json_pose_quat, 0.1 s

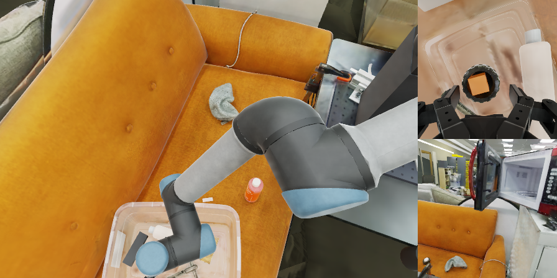R 490 556 52, 9 -3 -100, -10 -99 2, 70. Camera 317 577 1102, 15 -41 -90, -94 -34 0
{"arm": {"position": [0.490, 0.556, 0.052], "rotation": [0.010, 0.998, -0.052, 0.046], "gripper": 0.070}}

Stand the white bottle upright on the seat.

{"arm": {"position": [0.494, 0.559, 0.069], "rotation": [0.006, 0.997, -0.052, 0.050]}}
